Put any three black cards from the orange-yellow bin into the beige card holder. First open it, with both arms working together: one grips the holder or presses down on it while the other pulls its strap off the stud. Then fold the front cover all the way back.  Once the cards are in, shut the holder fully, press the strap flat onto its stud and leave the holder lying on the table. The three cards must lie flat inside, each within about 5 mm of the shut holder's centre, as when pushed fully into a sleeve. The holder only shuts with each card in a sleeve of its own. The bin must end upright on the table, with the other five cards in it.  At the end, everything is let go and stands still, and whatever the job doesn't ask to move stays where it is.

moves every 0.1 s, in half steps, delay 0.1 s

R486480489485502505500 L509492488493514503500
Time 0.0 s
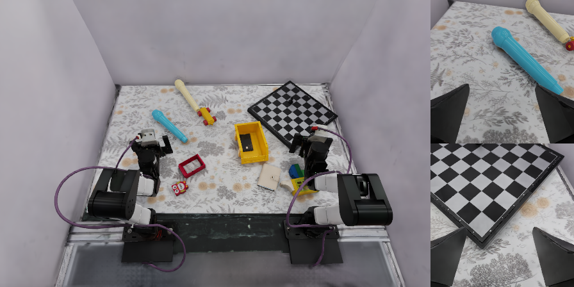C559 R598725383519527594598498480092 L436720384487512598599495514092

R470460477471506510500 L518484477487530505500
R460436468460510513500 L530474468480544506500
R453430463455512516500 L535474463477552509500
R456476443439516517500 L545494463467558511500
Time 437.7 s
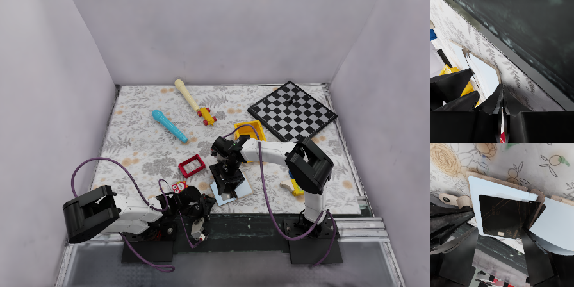C559 R510739334470594483585534540060 L500743323573567512434574491000

R535492510506498491500
R534492512506498491500
R534492512506498491500
R535492510506500491500
R533492510504500491500
R530492505502502492500
R520490492
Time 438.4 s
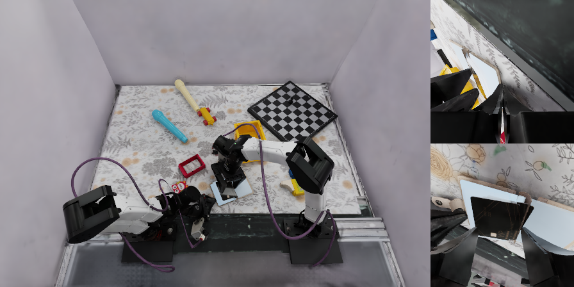C559 R512740337473595488586530542060 L500743323573567512434574491000

R510490484
R504494482494500501500
R501500486494500501500
R498502489
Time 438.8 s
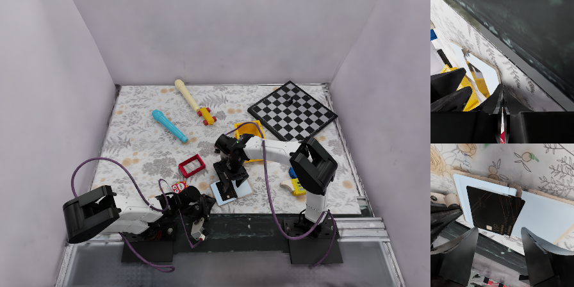C559 R515738337475596488586528542060 L500743323573567512434574491000

R495500493
R495500495
R495500497
R496500499
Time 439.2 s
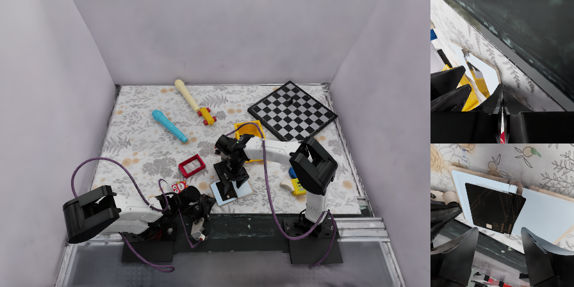C559 R515738336474596486586529542060 L500743323573567512434574491000

hold
hold
hold
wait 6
R497504503
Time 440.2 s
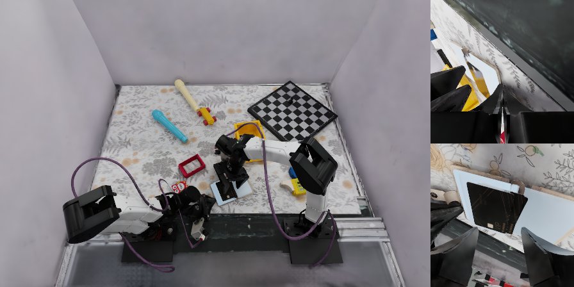C559 R514738336474595486586530541060 L500743323573567512434574491000

R497508503
R497512503
R497514503
R498516500
R498516498
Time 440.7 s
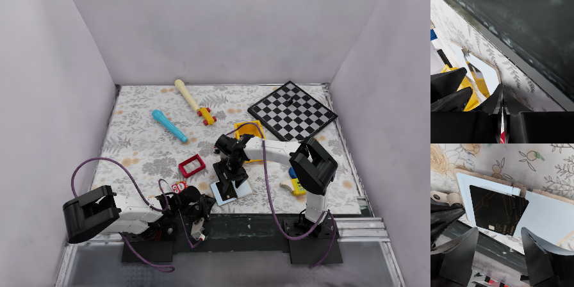C559 R514738336472595487586531541060 L500743323573567512434574491000

R501518496
R501518496
R499518496
R495518493497500495500
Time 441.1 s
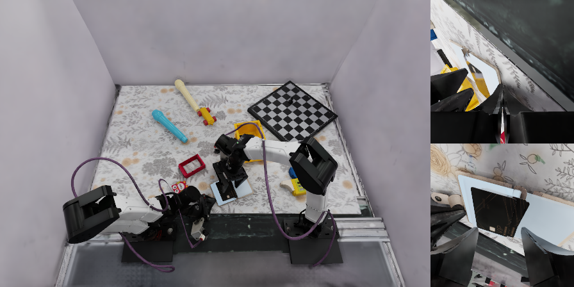C559 R513738337472595488586531541060 L500743323573567512434574491000

R494518492497500495500
R492516492497498495500
R490514491
R487512493
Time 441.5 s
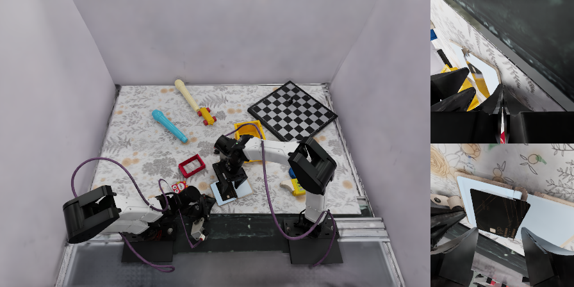C559 R513739336472595487586531540060 L500743323573567512434574491000

R485510494
R485508494
R482506496
R482504498
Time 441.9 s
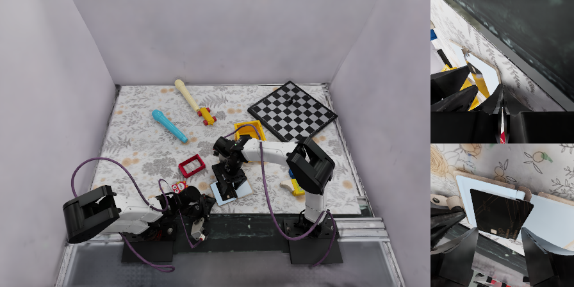C559 R512740335473595486586530540060 L500743323573567512434574491000

R480504497
R478504499
R478502499
R478502499
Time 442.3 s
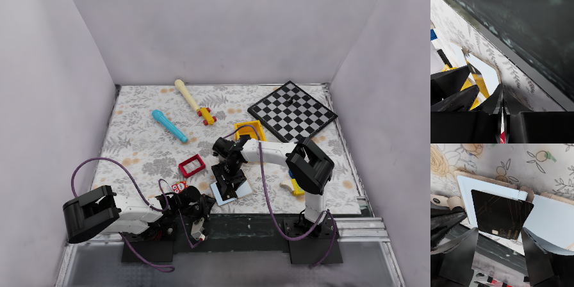C559 R512740334474595486587530540060 L500743323573567512434574491000

R480502499
R482502500
R481502502
R483500502
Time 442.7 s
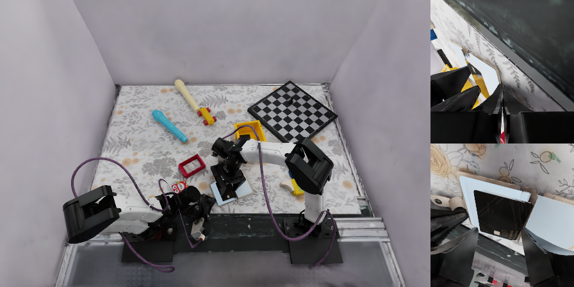C559 R511740334474595486587530540060 L500743323573567512434574491000

R483502502
R485500501
R492500500
R494500501
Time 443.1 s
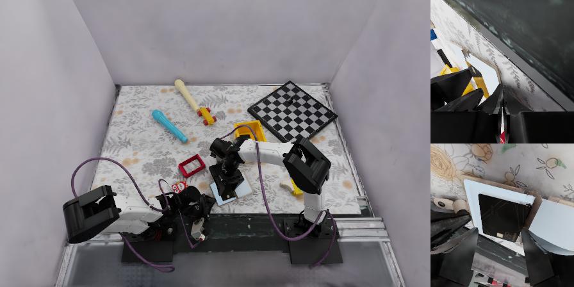C559 R510740334474596486586529541060 L500743323573567512434574491000

R496500501
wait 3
R498498500
R496498499
R494498499
R492498498
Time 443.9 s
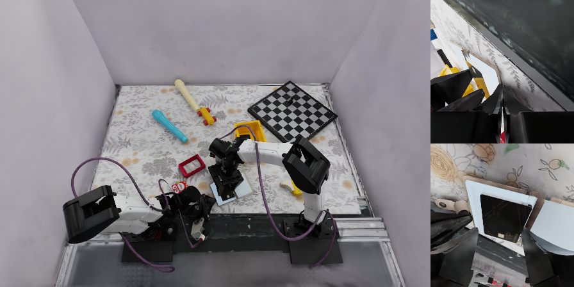C559 R509740334474596486586529541060 L500743323573567512434574491000

R494498499
R494498499
R496498499
hold
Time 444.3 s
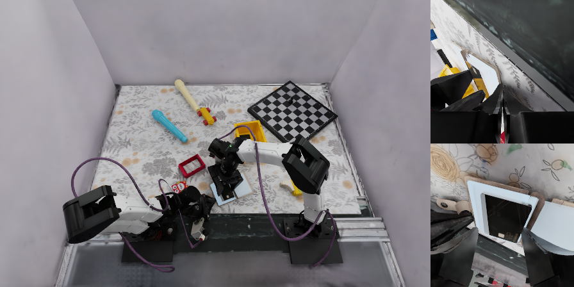C559 R509740334474596486586529541060 L500743323573567512434574491000

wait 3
R504498501
R509496504
R513490505499500504500
R519486506501500504500
R525474506506504508500
R530462503510506509500
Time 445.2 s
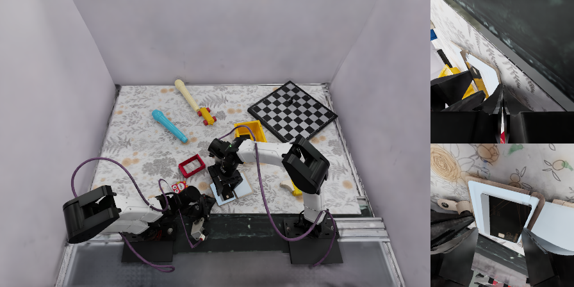C559 R509740334474596486586529541060 L500743323573567512434574491000

R558460507519512506500
R579464514526518504500
R577484514521518497500
R578500520520518492504
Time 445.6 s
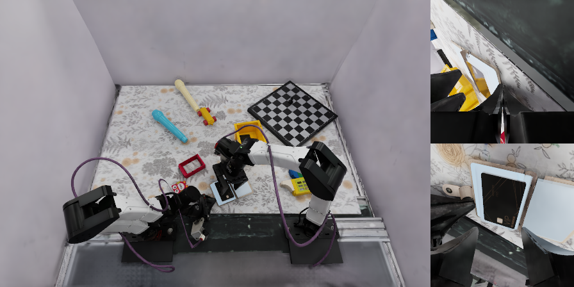C559 R514734333468594494586532540060 L500743323573567512434574491000

R569512522521516490505
R576520519519516490500
R568512518516514491500
R555508521514512493500
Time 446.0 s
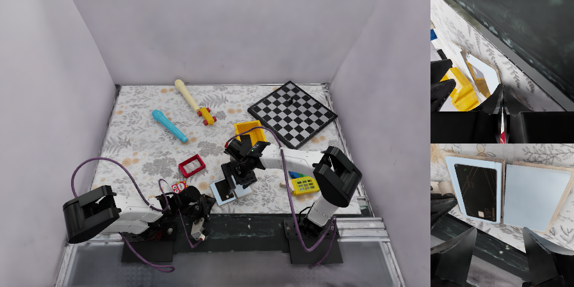C559 R521734334469595503588528537064 L500743323573567512434574491000

R549512519510508492500
R550518516508508492500
R551520512506506491500
R549518511506504491500
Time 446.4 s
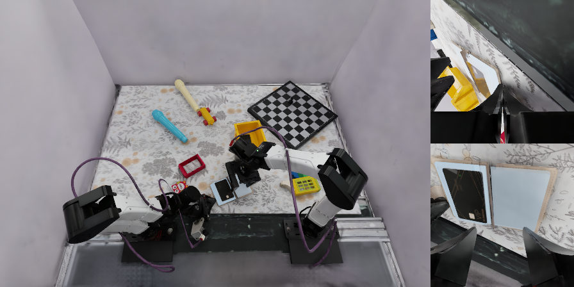C559 R524735336469595507590527535064 L500743323573567512434574491000

R547514511508502492500
R547514511508502492500
R543512508508502492500
R537510507506500491500
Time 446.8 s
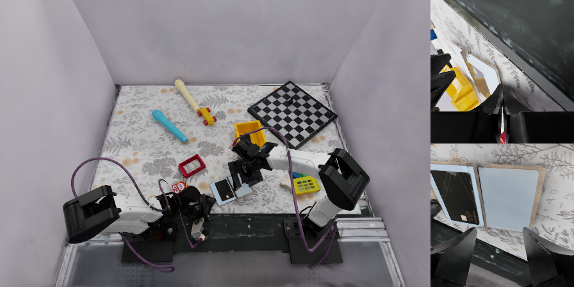C559 R526736337470595508591526533064 L500743323573567512434574491000

R534508506506500491500
R534508504506500493500
R534508504506500493500
R532508503504500493500
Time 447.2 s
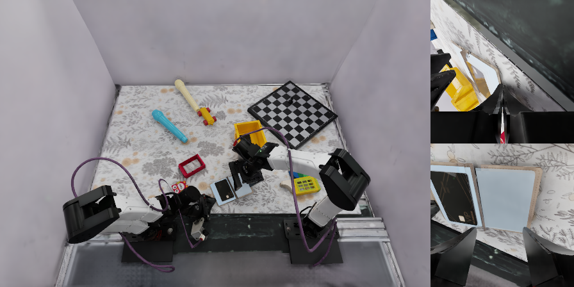C559 R527737338470595509591525533064 L500743323573567512434574491000

R528506502504500493500
R518504502503500495500
R513504497
R507502497
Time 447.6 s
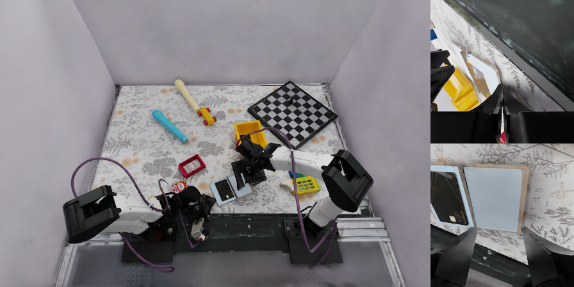C559 R530737338473596511591522534064 L500743323573567512434574491000

hold
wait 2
R502508498
R502514500
R502516500
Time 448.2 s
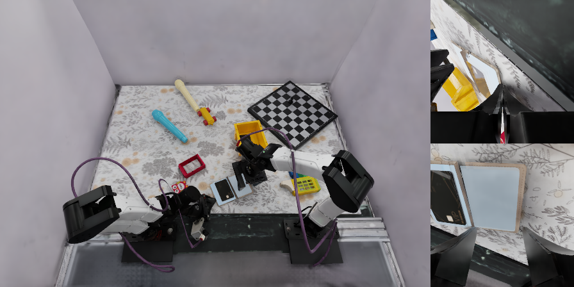C559 R531738338473596512592521534064 L500743323573567512434574491000

R500516502
R495518503
R495520503
R493520503
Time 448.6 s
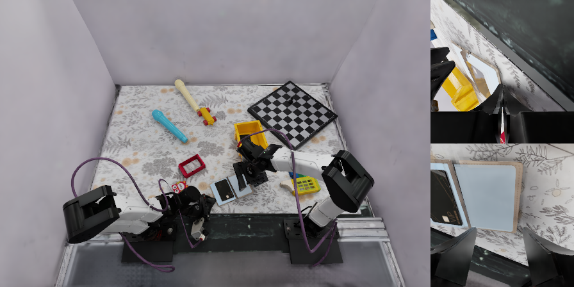C559 R532739338474596511592521534064 L500743323573567512434574491000

R493522503
R493522505
R493520503
R493516503
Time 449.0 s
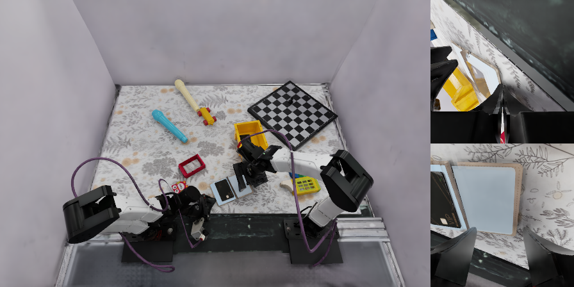C559 R532740338474596512592521534064 L500743323573567512434574491000

R493512503
R494512501
R496512501
R496510501
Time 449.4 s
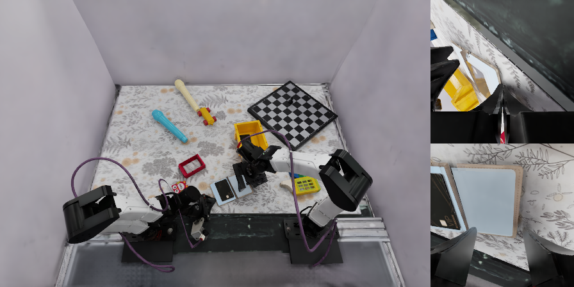C559 R532741338473596512592521534064 L500743323573567512434574491000

R498506500
R498504500
R498504500
R498504500
R498504500
R498504500
R498504500
R498504500
R498504500
R498504500
R498504500
R492504498
R488504497
R485504494
R482504496
R479502495
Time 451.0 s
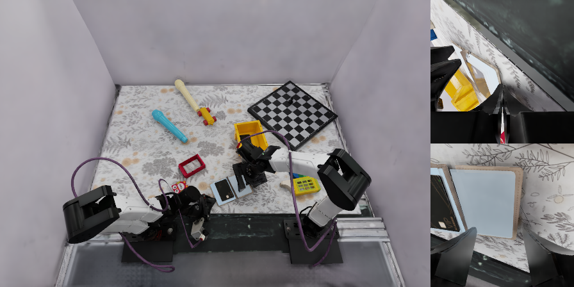C559 R531741338474596512592521534064 L500743323573567512434574491000

R475502494
R477502495
R477502495
R479502495
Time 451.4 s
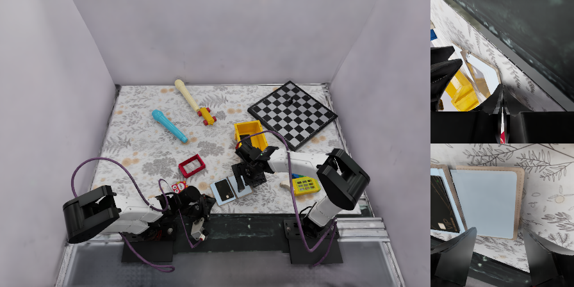C559 R531742338476596513592519534064 L500743323573567512434574491000

R479502495
R479502495497500505500
R479502495497500505500
R479502495497500505500
R479502495497500505500
R479502495497500505500
R479502495497500505500
R479502495497500505500
R479502495497500505500
R479502495497500505500
R479500495497500505500
R479500495497500505500
R481500496497500505500
R481498496497500505500
R481498496497500505500
R481498496497500505500
R481498496497500505500
R482498496497500505500
R482498496497500505500
R481498496497500505500
R481498496497500505500
R481498496497500505500
R481498496497500505500
R481498496497500505500
R481498496497500505500
R482498496497500505500
R481498496497500505500
R481498496497500505500
R481498496497500505500
R485498494
R487498495497498503500
R489498493500496502500
R492498492
R490498491
R488498489500494502500
R487498487500494502500
R485498484500492502500
